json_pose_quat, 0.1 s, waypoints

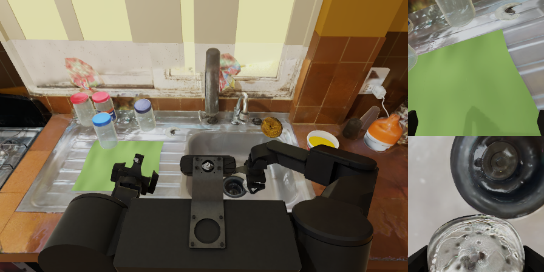R 427 -183 61, 0 4 -100, 100 2 0, 74. L 369 237 216, 92 3 -38, -9 -95 -29, 99. Camera -185 6 907, 72 1 -69, 1 -100 1
{"right": {"position": [0.427, -0.183, 0.061], "rotation": [0.012, -0.700, -0.713, -0.013], "gripper": 0.074}, "left": {"position": [0.369, 0.237, 0.216], "rotation": [0.097, -0.823, 0.120, -0.547], "gripper": 0.099}}

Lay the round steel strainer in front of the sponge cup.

{"right": {"position": [0.427, -0.189, 0.088], "rotation": [0.011, -0.702, -0.712, -0.015], "gripper": 0.055}}
